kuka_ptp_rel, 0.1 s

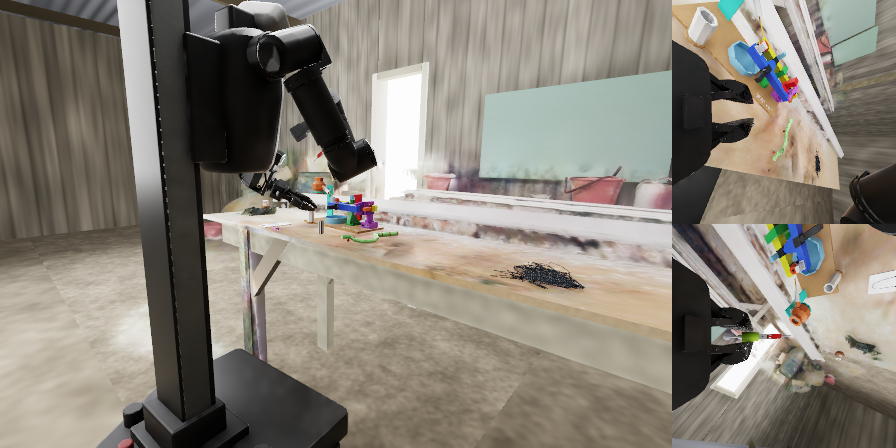R joints -30 -15 37 -125 81 -17 69, 502 78 328, 75 51 -43, -3 68 74, 19. L joints 128 116 78 -128 42 5 20, 332 11 93, 50 -73 -45, -86 -49 -15, 28. Camera -577 -840 258, 76 62 -18, 63 -77 0

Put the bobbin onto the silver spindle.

R: GRIP(4.9)
L: PTP_REL {A1 0.16, A2 0.72, A3 -0.05, A4 1.32, A5 0.55, A6 -0.58, A7 -1.52}
L: GRIP(28.3)
